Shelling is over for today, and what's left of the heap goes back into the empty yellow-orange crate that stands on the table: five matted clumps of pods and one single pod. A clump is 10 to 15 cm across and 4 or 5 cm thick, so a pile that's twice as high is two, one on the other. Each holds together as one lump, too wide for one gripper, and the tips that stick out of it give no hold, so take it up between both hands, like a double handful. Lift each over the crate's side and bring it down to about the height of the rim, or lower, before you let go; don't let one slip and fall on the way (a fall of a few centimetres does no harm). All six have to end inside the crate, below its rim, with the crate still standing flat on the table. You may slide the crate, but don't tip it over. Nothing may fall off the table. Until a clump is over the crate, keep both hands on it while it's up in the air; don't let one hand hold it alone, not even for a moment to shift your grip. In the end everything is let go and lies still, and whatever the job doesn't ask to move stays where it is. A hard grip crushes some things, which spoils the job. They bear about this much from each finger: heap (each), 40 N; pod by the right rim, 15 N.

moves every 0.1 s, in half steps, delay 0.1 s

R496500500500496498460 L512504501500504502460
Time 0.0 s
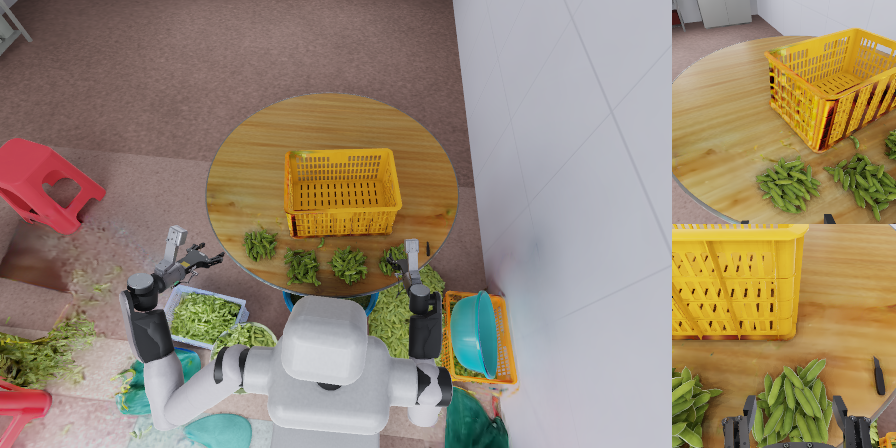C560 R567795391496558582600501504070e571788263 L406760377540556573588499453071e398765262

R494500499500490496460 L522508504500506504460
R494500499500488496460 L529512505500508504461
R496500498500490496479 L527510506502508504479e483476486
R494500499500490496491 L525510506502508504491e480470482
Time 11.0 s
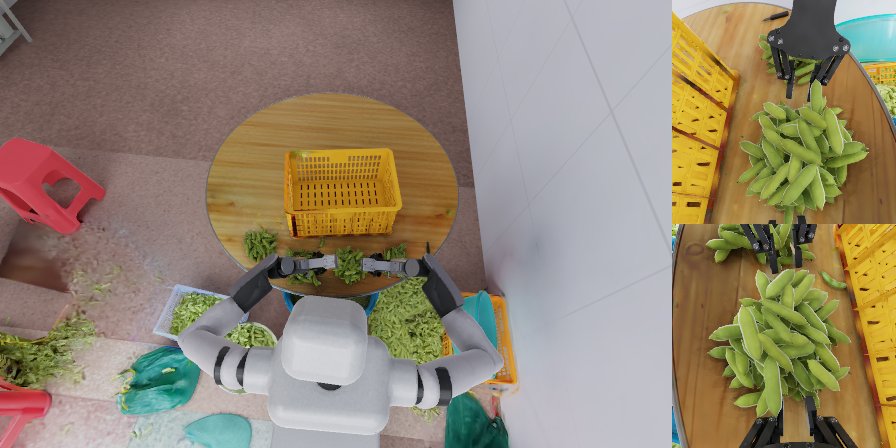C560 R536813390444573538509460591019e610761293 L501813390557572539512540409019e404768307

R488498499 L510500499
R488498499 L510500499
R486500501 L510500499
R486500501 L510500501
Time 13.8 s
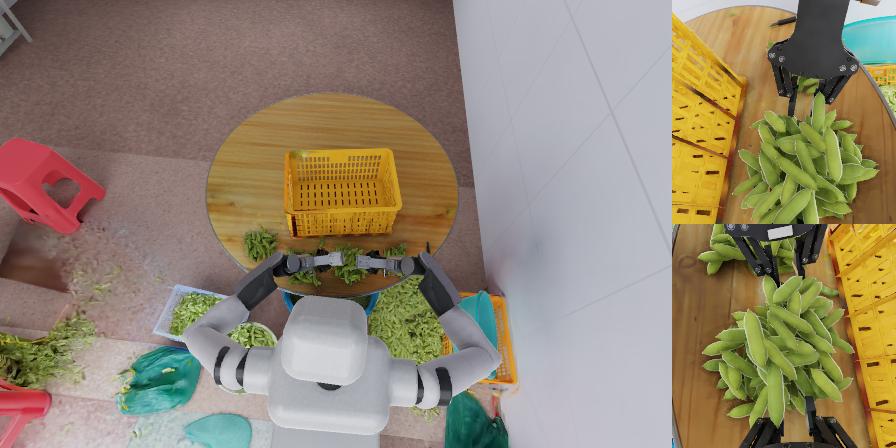C560 R533808391446574539510459591018e610761295 L504808392556572541513541410018e407769310

R481470494502496504500 L517470490
R483470494502496504500 L519470490500506496500
R483466492 L519466488500506496500
R483460492 L519462488500506496500
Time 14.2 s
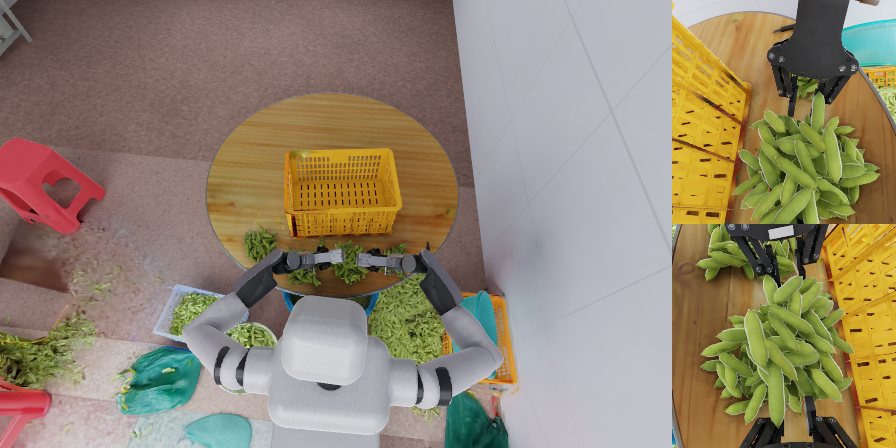C560 R534803391446574540511459590018e611759295 L505803392556572541513542410018e407768312

R483460492502498504500 L521462488500506496500
R483460492 L521462488502506496500
R483462492503496506500 L521462488502506496500
R483470492501496506500 L519470486500508498500
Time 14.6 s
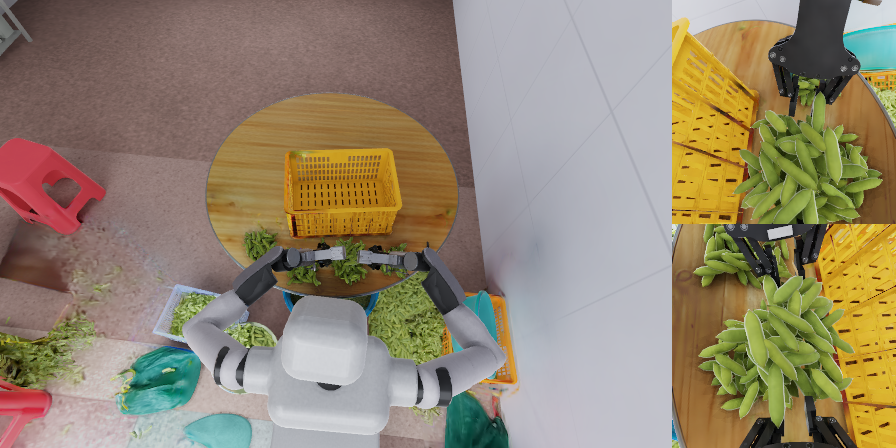C560 R535797391447574542512458590018e612758295 L505797393556571542513543411018e406766314

R483470490 L519470486500508498500
R483466490502496504500 L521468486500506496500
R483462492 L521464486500506496500
R483462490502498504500 L521464486500508496500
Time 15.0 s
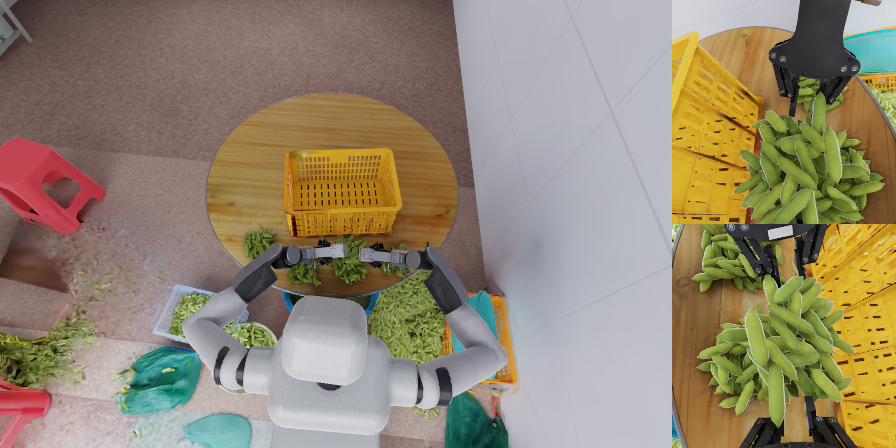C560 R535793391447573543513457589018e613757295 L506793393556571542512543411018e406765316

R485460489 L521462486500508496500
R483462490 L521462484500508498500
R483470492 L519472486500508498500
R481482492 L519484484500506496500
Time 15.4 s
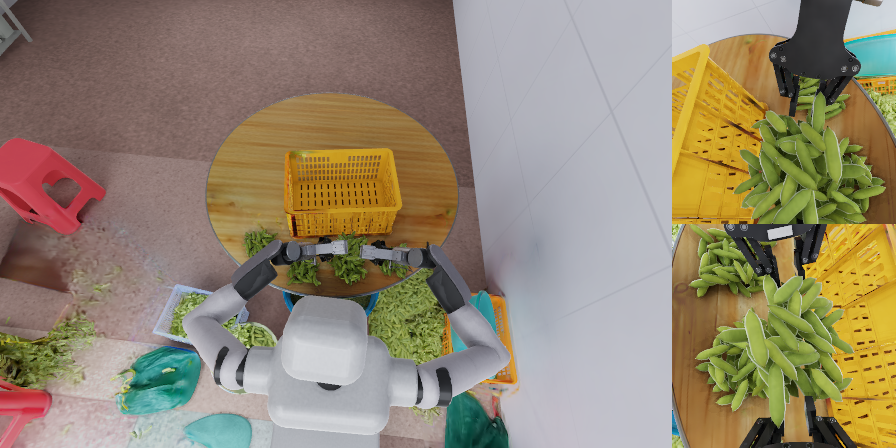C560 R536787391447573544514456589018e613755296 L507787393557571542511544411018e407764318

R481490490 L516494482498506496500
R481492490 L516494482498506498500
R481492488 L517494484498506498500
R481492488 L517496484498506496500
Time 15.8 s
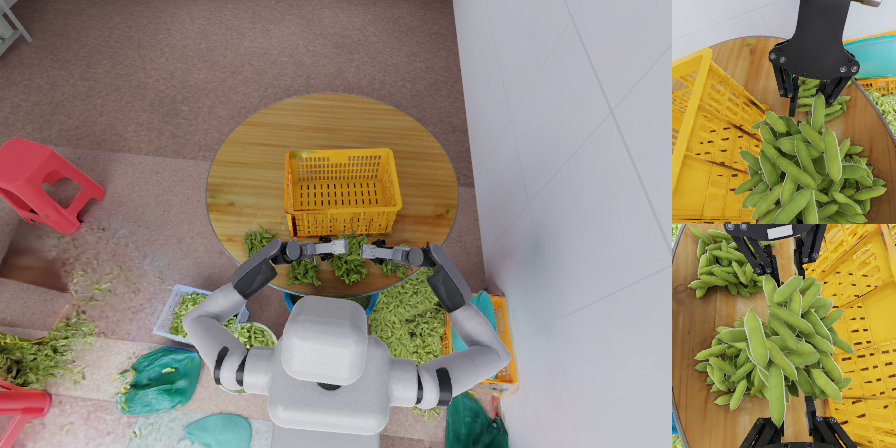C560 R536787391447573544514456589017e613755296 L507786393557571542511544411018e407763318

R479494490 L516496482498506496500
R479494490 L517496484498506498500
R479494490 L517496484498506498500
R479494490 L517496484498506498500e508508497
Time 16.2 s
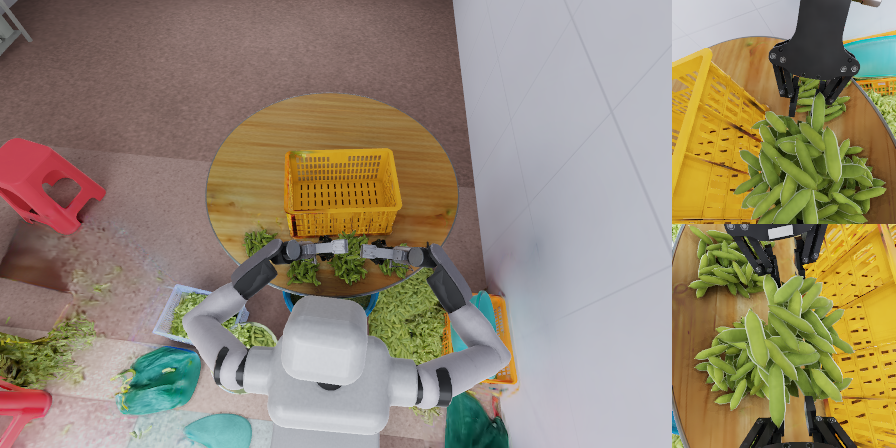C560 R536787391447573544514456589017e614755296 L507786393557571542511544411018e407763318

R479494490 L516498482498506496500
R479494490 L517498484498506496500
R479494490 L517496484498506496500
R479494490 L517496484500506498500
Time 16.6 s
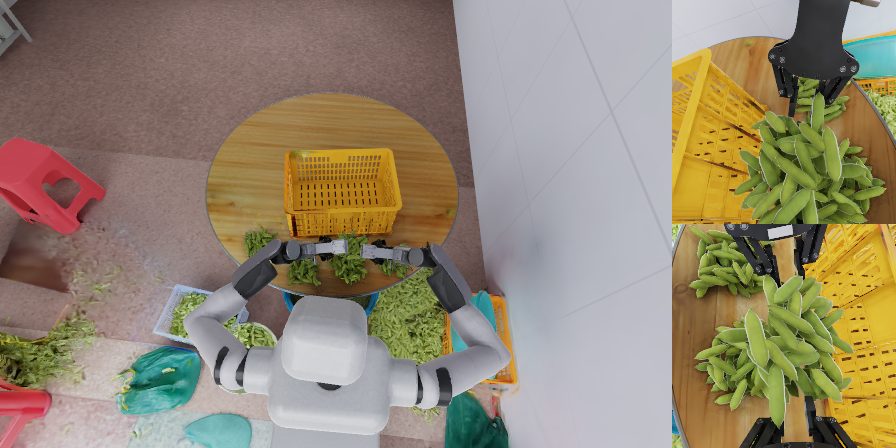C560 R536787391447573544514456589017e614755296 L507786393557571542510544411018e407764318

R479494490 L517496484
R482484496 L517486492500506498500
R482474504502496504500 L518478498500506496500
R483470510 L518472504500506496500
R483470510502498504500 L518472504500506498500
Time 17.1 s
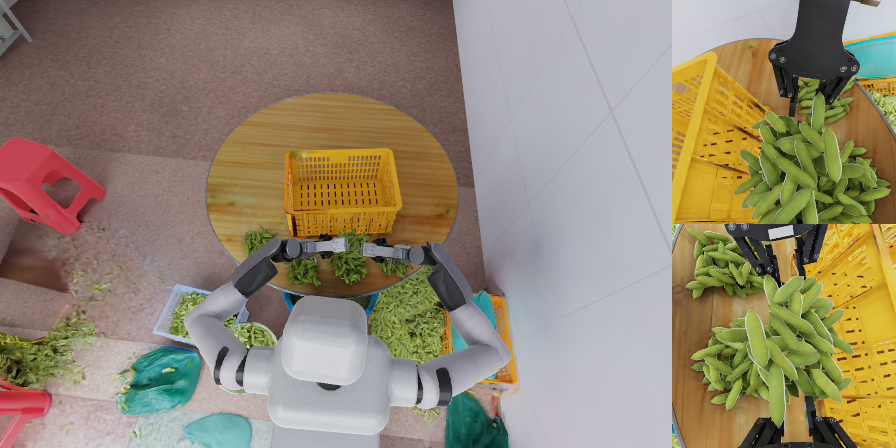C560 R536784393448572545514455588017e613754297 L507784395557570542510545411018e408763320

R483468510 L518470504500508498500
R483470510 L520472504500508498500
R483470512 L520474504500506496500
R482476506502496502500 L520480498500506496500
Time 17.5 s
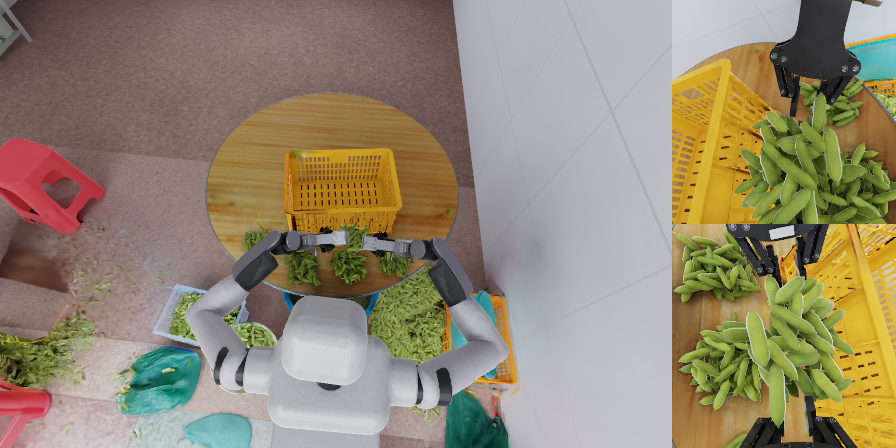C560 R537779396448572546515455588017e612753300 L508779399558570543510546412018e409761324

R482476506 L520480498500508498500
R483474508502496504500 L520476500500508498500
R483472512504498504500e499484516 L520474504500508498500
R483474512e502482518 L520476502500508498500
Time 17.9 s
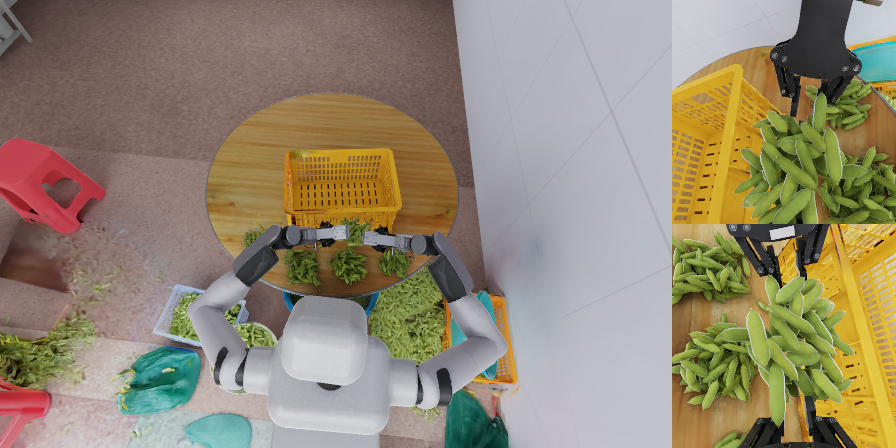C560 R537775400448571548516453587017e612752303 L508775403558569543509547412018e411759326

R485472509 L522476502502508498500
R485472511502496502500 L522476502502508498500
R483472512 L520476502500508498500
R482478506 L520482498500508498500
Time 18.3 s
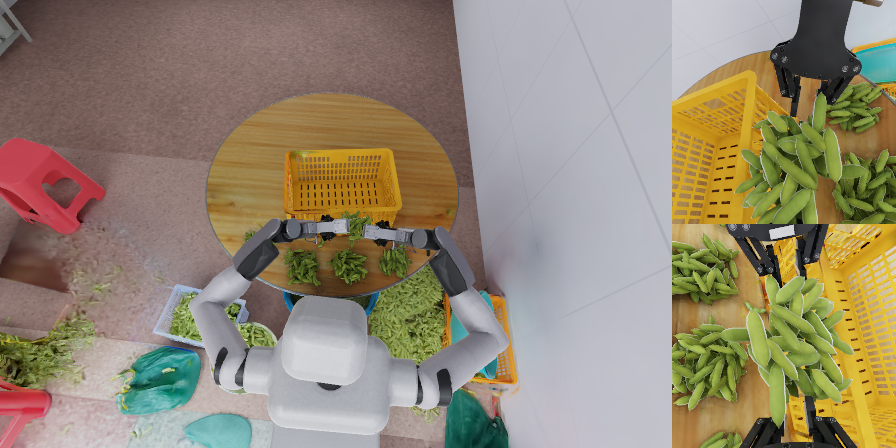C560 R538771403449571549516452586017e612749306 L509770407559568544508549413018e412757329

R483482510504496504500 L520486500502506498500
R483484516506496503500 L521488506502506498500
R484482520506496501500e497488514 L521484510504508498500
R484480520506496501500e497486516 L521484510506506497500
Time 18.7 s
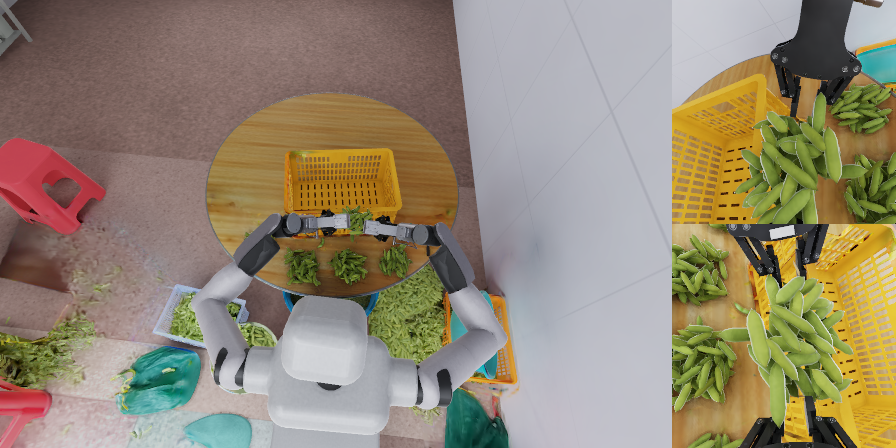C560 R538768407449569552517449584017e611748308 L509768411559567545508551414018e413756331

R484480518506496501500 L521484510504506498500
R484480520506496503500 L521484512504506498500
R482480520508496501500 L519484514506506497500
R481484512506496501500 L519488506504506498500
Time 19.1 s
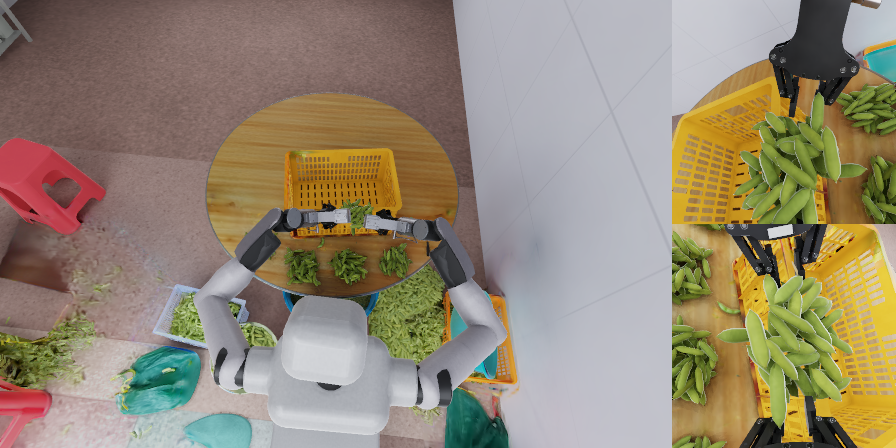C560 R539765413450567555517445582017e610747310 L510765416560565547507554416018e415755333

R481488512504494502500 L519492506504506498500
R482490520506494501500 L519492512506506497500
R482490522508496503500 L520492516508504497500
R482490522508496503500 L520492518508504499500
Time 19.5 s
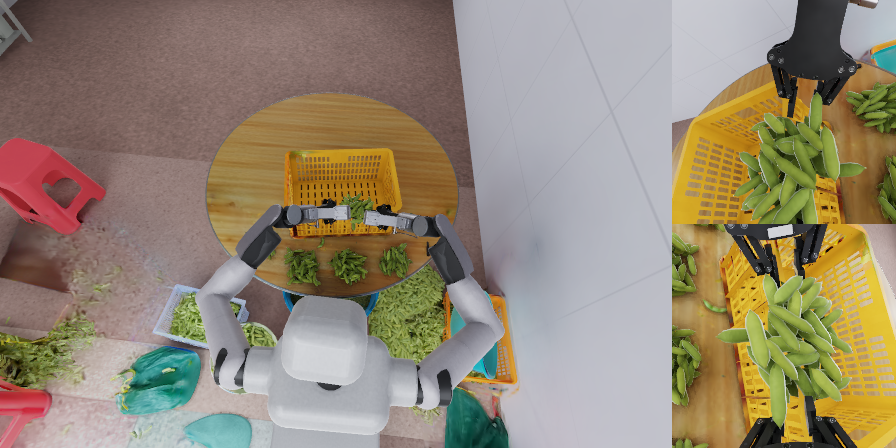C560 R539764417450565558517442579017e609746312 L510764421560562550508558419018e416754334

R482490522508494501500 L522494516508504499500
R482490524508494501500 L520492518508504497500
R482490522508496501500 L520492518506506497500
R481492514506496501500 L519494510504506498500
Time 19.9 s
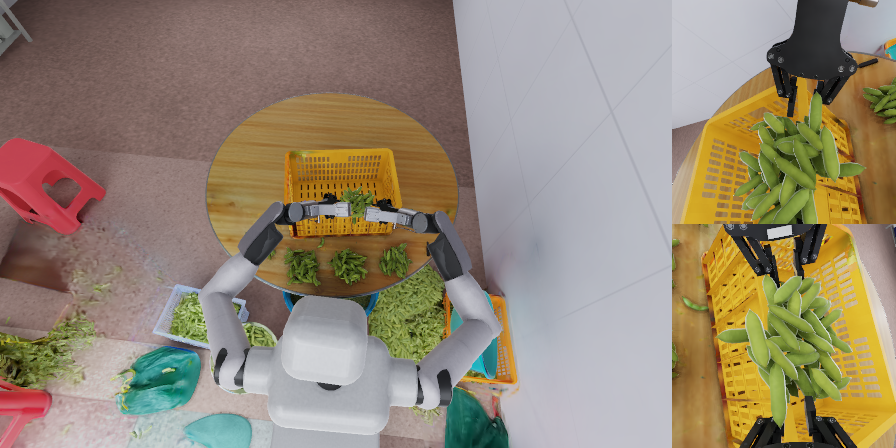C560 R540763423451562561516437576017e607747314 L511763426561559553507562422018e418754336

R481492514504494502500 L519494510504504498500
R482494520504494502500 L519494514506504497500
R482492524506496501500 L520494518506504497500
R482492524506496501500 L520494518504504498500
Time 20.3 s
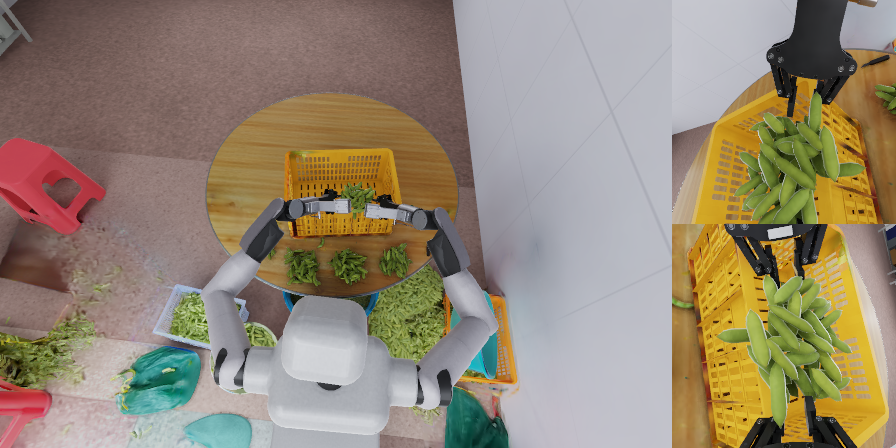C560 R540763428451560563516435574017e605746317 L511763431561557555508565424018e420754337

R482492524504496502500 L520494518504504500500
R482492524504496502500 L520494520506504499500
R482492524506496501500 L520494520506504497500
R481494516504494502500 L519494510504504498500
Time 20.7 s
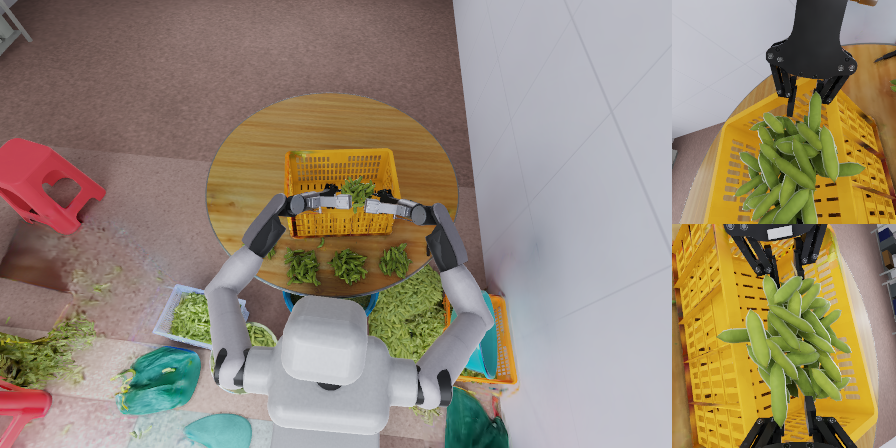C560 R541762434451558565516432572017e603746319 L512762437561555557508568427018e423752339

R479496516504494502500 L517496510
R482498522 L520498516504506498500
R482500524 L520500520504504498500
R482500524502496502500 L520500520
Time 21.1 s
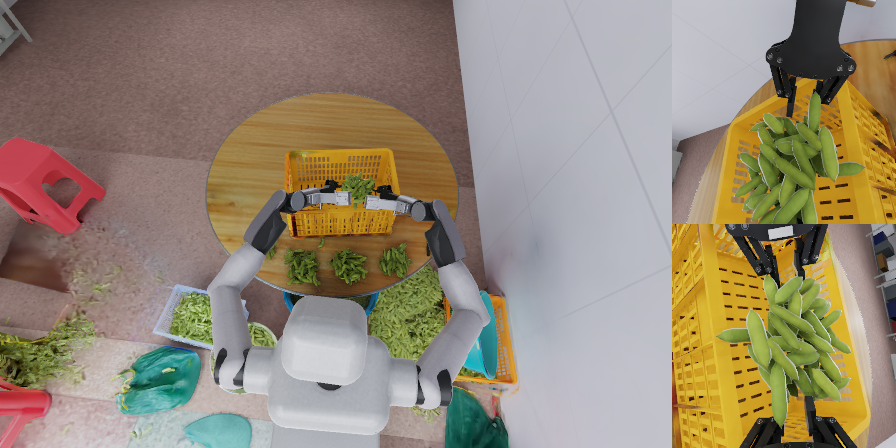C560 R541763439451557566515431571017e600745322 L512763442561554558508569428018e425751341

R482498524504496502500 L520498520
R480498524504496502500 L518498520504504500500
R480498526 L518498520504504500500
R481498516 L519498510
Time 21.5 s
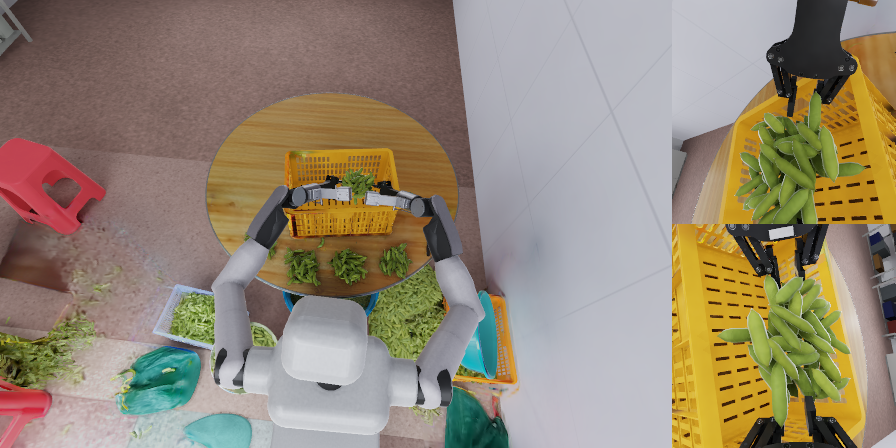C560 R542764445451556567515430570017e597745325 L513764448561553559508570429018e429750343

R481502514 L519504508
R482510518504496502500 L519510512
R480514518 L517516514502504498500
R480514518 L517514514
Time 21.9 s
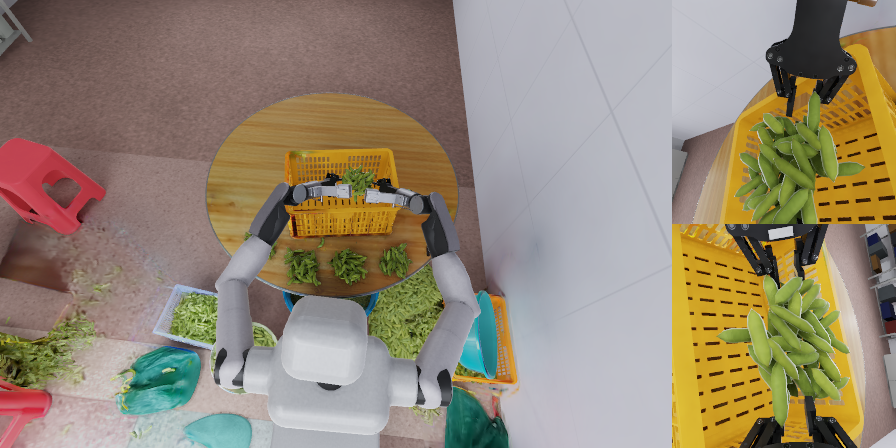C560 R542766449451555568515429568017e594744328 L513766452561552559508571429018e432749344

R480514518 L517514512
R480512518 L519512514
R482514520 L519514514
R481508514 L519508508
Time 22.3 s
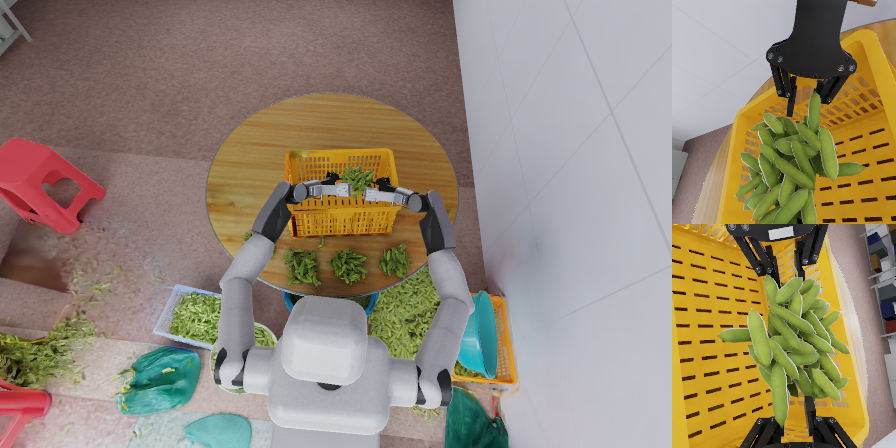C560 R542770453451555568515429569017e591743330 L513771456561552559508571430018e435748345

R479508510 L516510504
R479512512 L517512506
R479518514 L517518508
R481518514 L519518510
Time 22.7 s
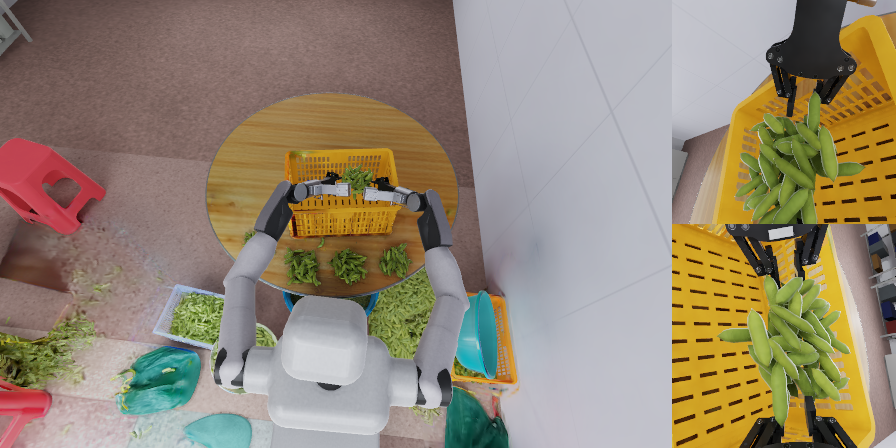C560 R542774456451555568515429569017e587743332 L513774459561552559508571430018e438747346

R481518514 L519518510
R479518514 L517518508
R477518514 L515518509
R479510510 L517512506
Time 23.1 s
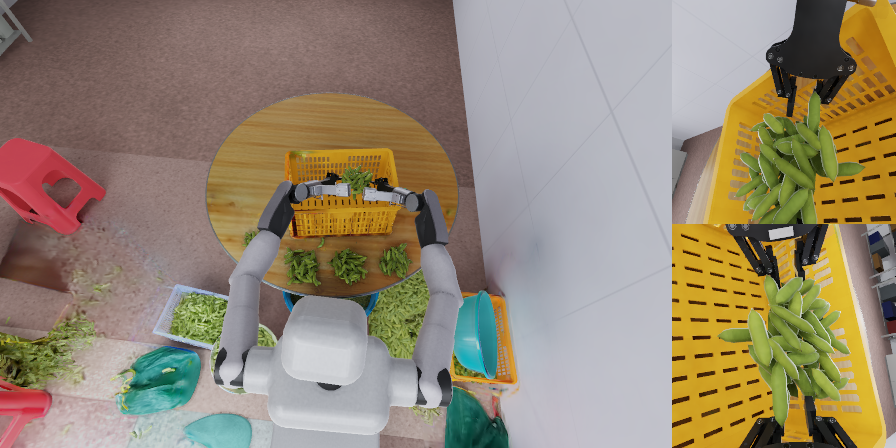C560 R542779459451555568515429569017e583742335 L513779462562552559508571430018e442745347

R480500504 L518500500
R480494500 L518492496
R492492497 L506492495
R504494496 L494494497
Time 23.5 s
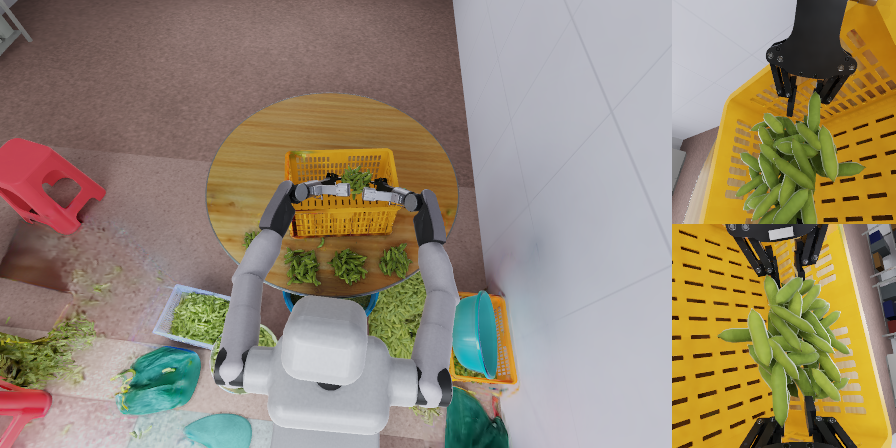C560 R542780460451555567515429569017e581741335 L513780463562552559507571430018e443744348

R516494497 L484494497
R528498497 L476500498
R532500499 L476504498
R524492494 L487496491
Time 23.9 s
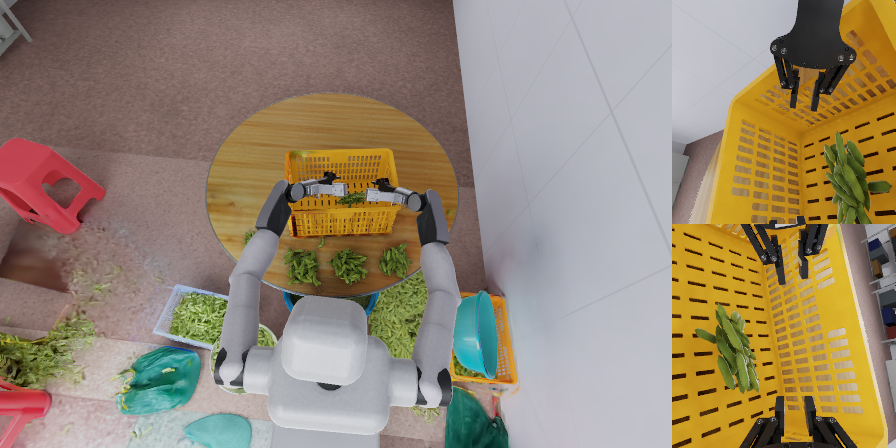C560 R544779459449554567514428568017e583741335 L510779463563551559507571430018e441745348

R515480487 L501486484
R512476483 L504480482
R512480483 L504480482
R513480485 L502480482
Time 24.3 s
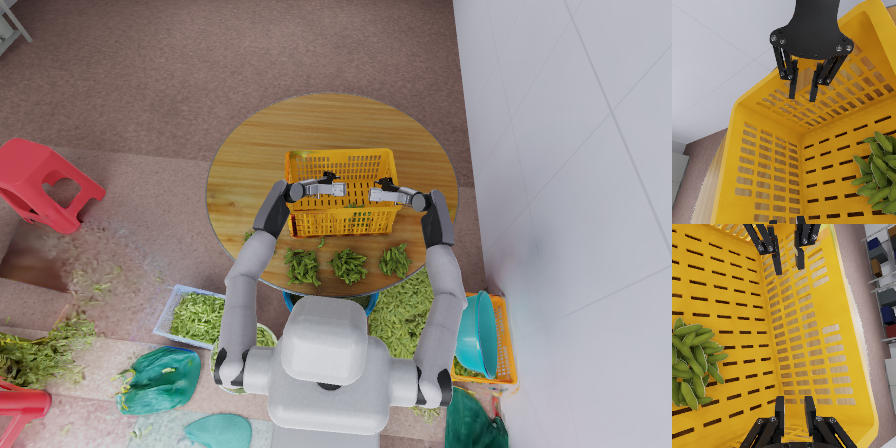C560 R546775456449554567514428568017e588742332 L510774460563551559507571430018e437746347

R513480485 L502480482
R512478483 L502482482
R512478483 L502482482
R511488491 L501490488
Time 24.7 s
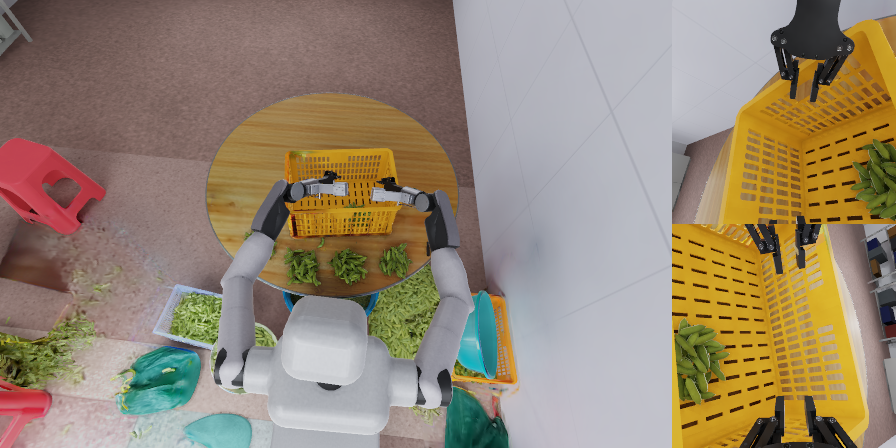C560 R547770453449554567514428568017e592742330 L512770457563551559507571430018e435747346

R513494487498500500500 L503494484
R516494478496500500500 L504496478494500503500
R520490476496502500500 L506494473494502503500
R520492476 L506492473494502501500
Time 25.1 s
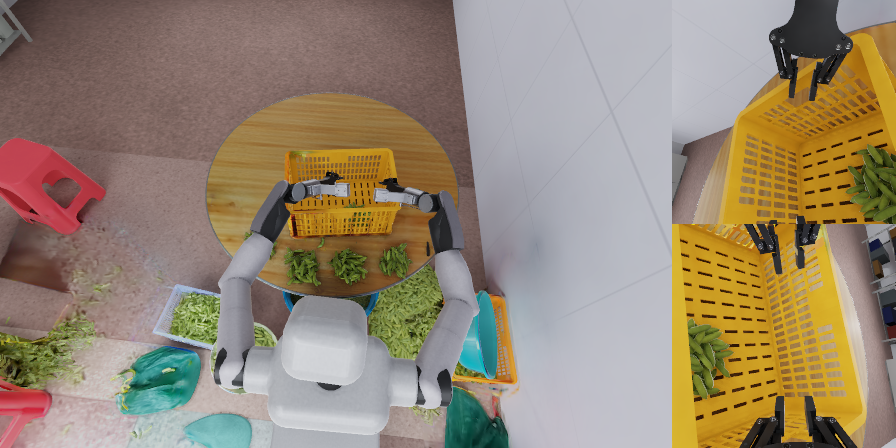C560 R549768449449555566514430570017e595743328 L513767454563552558506570429018e433748345

R520492476496500500500 L506496473
R520494474 L506494473496500502500
R520490476496502500500 L506494473494500503500
R518492476 L508494475
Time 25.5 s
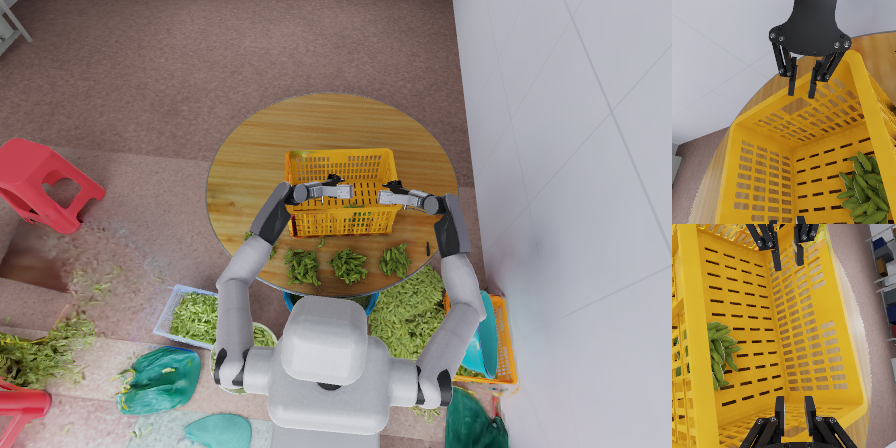C560 R552766444448557564514432572017e599743324 L515765449562554556506568427018e431749344

R520496476496500498500 L508500473494502503500e501512494
R522502474494500499500 L507506471492502503500
R522502476494502501500 L509504471492502501500
R522502476494502501500 L509504471494502501500
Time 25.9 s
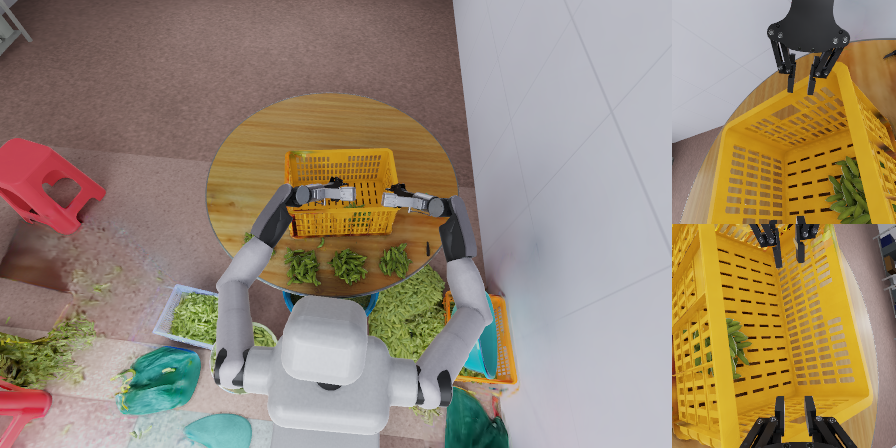C560 R555765440448559562514434574017e603743321 L517765444562557553504566425018e431750343

R522504474494500501500 L508504473494500501500
R522504474494500501500 L505506471492500503500
R522504474494502501500 L507506471492502503500
R520502474494502501500 L507506471492502503500
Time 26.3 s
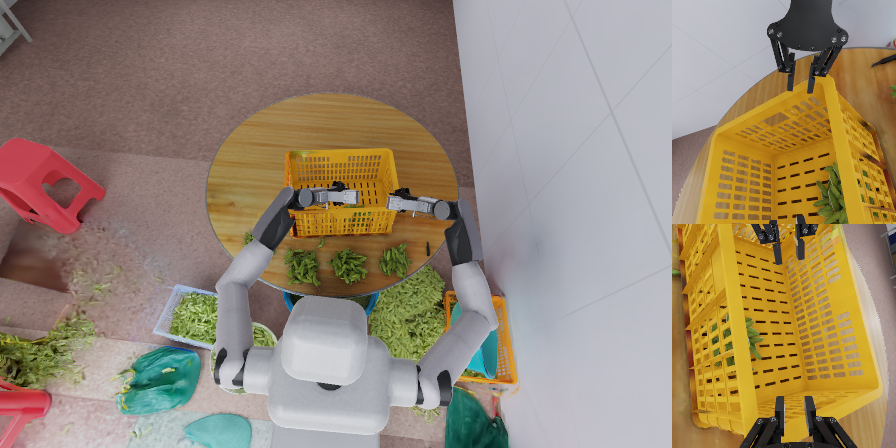C560 R558765434448561560514437576017e606743318 L519765439562559551504563423018e430751343

R515502485 L502506482
R517504484496500498500 L504506482
R518504476 L506508475494500501500
R522502476496502500500 L507510469492502503500
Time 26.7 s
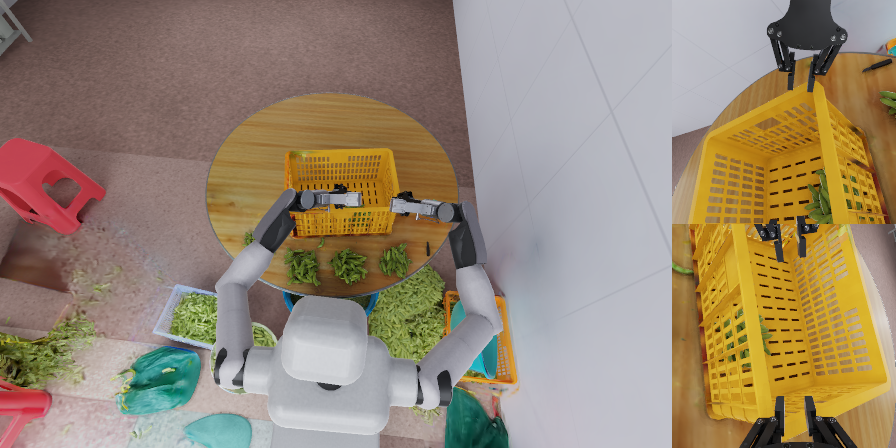C560 R560766430447562558514439578017e608743315 L521765435562561550503561421018e430752342

R522506474494502501500 L507508471492502503500
R522506474494500501500 L507508471492502503500
R522504474494500499500 L507508471492502503500
R522504474494502499500 L507508471492502501500
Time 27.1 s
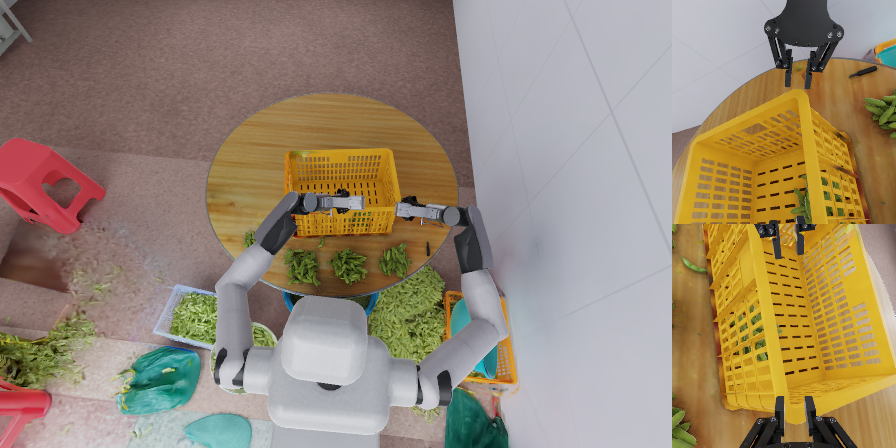C560 R563766425447564555514442581017e612742312 L523766429562564546501558419018e430752342

R520502474494502501500 L507508471492500501500
R515504485e517484486 L502506480
R515506485496500500500e517482486 L504508482496502502500
R520508480496500498500 L506514477494502503500
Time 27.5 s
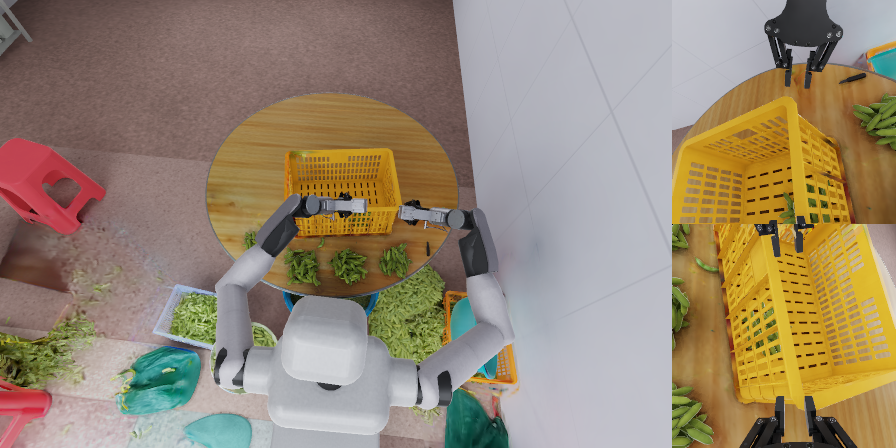C560 R565767421446566553515445583017e614741309 L524766425562565544501556417018e430753341

R524508478494502499500 L508516473492500503500
R520512474494502499500 L509514471492500501500
R520510476494500499500 L511514471492502501500
R522512476494500501500 L511516471492502503500e494496501
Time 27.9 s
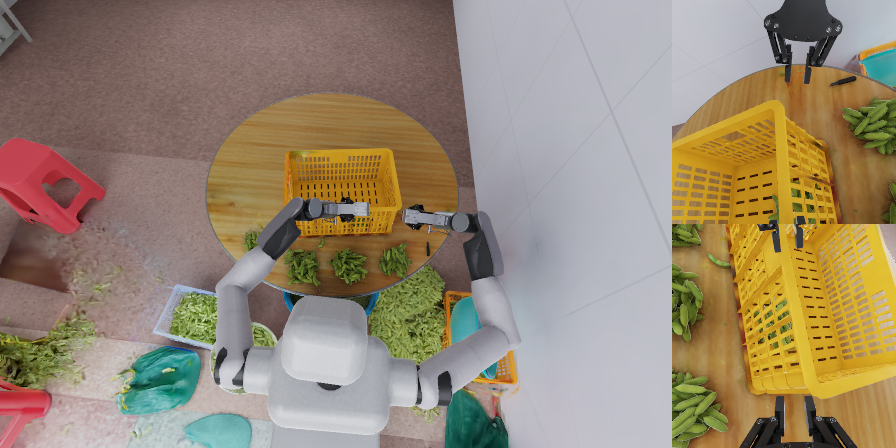C560 R569769416447568550514449585017e617739305 L526769421561567542501552415018e430753341

R522510476494502501500 L509514471492502503500e494494501
R522512474494502499500e516482478 L506508479494500503500
R513506485e513480487 L503504488
R517508486496500498500 L506510483
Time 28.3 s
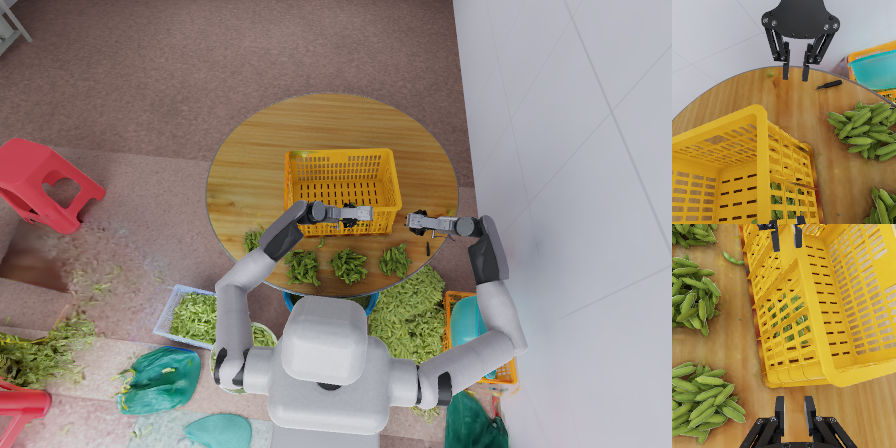C560 R571771412447570548515452586017e619738302 L528770417561570539500549413018e430753341

R516510482 L508514477494500501500
R522516480494502501500 L510520475492500501500
R522518478492502501500 L510518477492502501500
R520516478494502499500 L510520475492502501500
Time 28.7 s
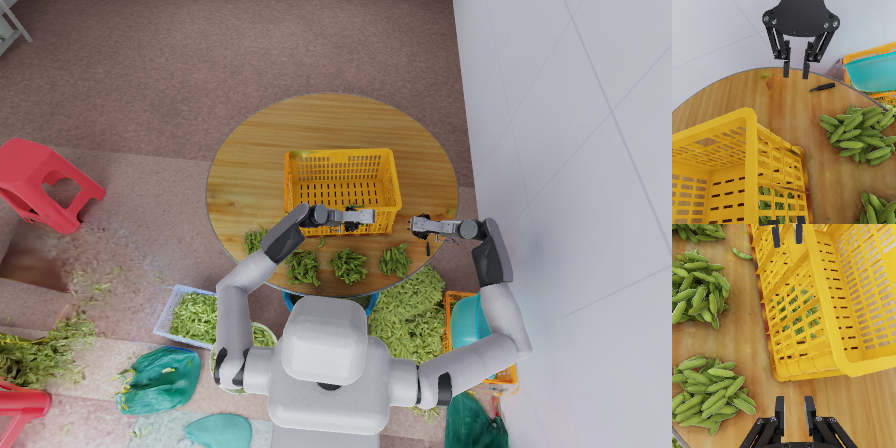C560 R574773408446571545515455588017e621736299 L530773413561571536499546411018e430754340

R520516478494502499500 L510518475492500501500
R518516478494500501500e511484485 L512518473492500501500e496498500
R520516478494500501500e511482485 L512518473492502501500e496498500
R521510488 L501510490
